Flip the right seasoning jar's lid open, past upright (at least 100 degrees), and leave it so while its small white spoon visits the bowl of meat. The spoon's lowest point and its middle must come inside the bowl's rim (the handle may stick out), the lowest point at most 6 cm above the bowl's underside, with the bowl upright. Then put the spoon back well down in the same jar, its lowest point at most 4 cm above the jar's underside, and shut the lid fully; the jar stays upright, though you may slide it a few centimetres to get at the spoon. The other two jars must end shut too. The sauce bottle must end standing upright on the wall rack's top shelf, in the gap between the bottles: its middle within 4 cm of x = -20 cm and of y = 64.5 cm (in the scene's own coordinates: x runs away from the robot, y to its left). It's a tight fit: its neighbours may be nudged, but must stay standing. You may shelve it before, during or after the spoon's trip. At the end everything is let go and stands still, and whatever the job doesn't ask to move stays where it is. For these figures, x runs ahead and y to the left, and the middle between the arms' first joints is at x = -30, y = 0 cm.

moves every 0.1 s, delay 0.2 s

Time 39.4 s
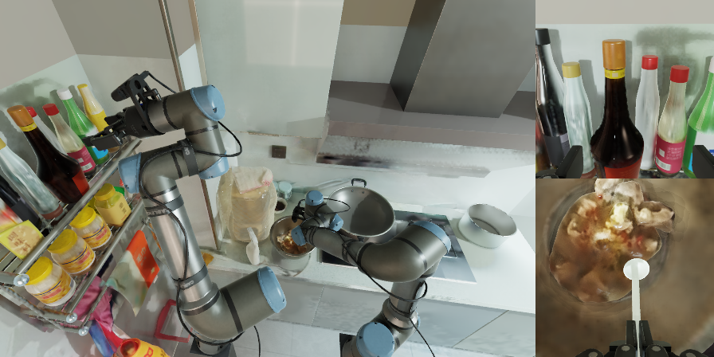C542 R550792455503599511535488593006 L391589389404526509509500600087

R499507497
R499502499
hold
hold
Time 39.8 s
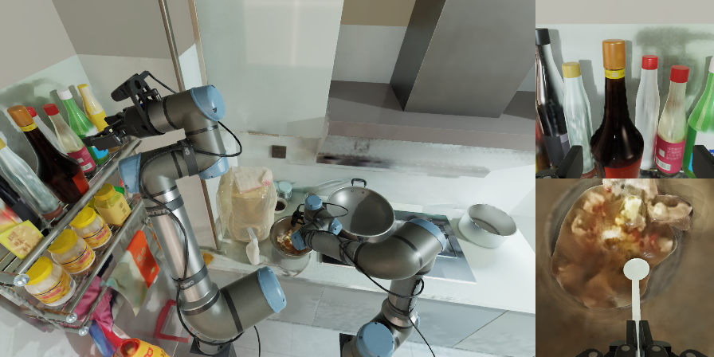C542 R549796454503599510535490593006 L391589389404526509509500600087

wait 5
R501492503
R502484506501500500495
R504465513
R505451517503500499495
R508443529504500498495
R510445536505500498495
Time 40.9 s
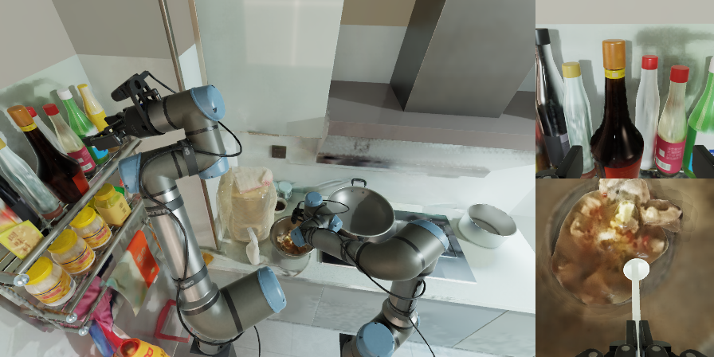C542 R550786458503599510535489593006 L391589389404526509509500600087

R514462553506501496495
R516477562508501494495
R518493572509501492495
R518496574510501493495
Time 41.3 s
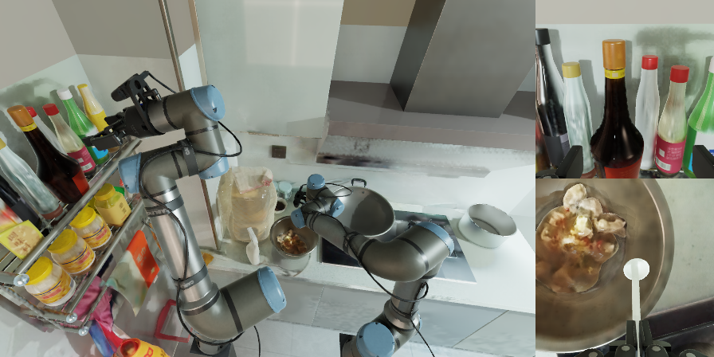C542 R554772471507598516535482592006 L391589389404526509509500600087

R519499577510502493495
R519499576510502492495
R518503570508502492495
R516507563507501493495
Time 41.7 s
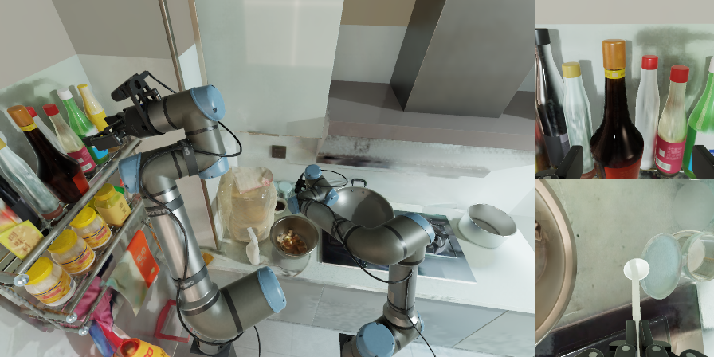C542 R561770497517595528534468588006 L391589389404526509509500600087

R513516553504502495495
R511522547502502495495
R509522534500502496495
R508517525500501497495
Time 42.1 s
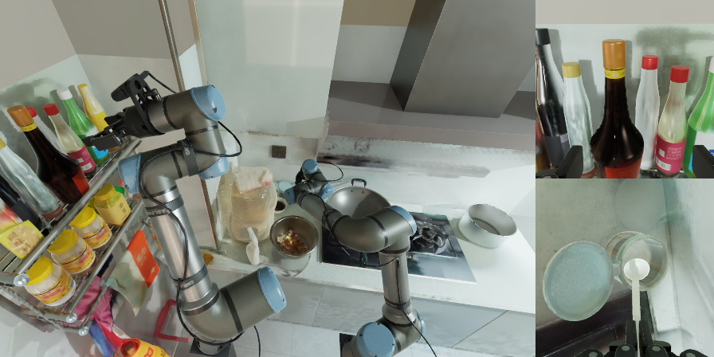C542 R567774519525591534533459585006 L391589389404526509509500600087

R505508512
R503503506
hold
R502499501
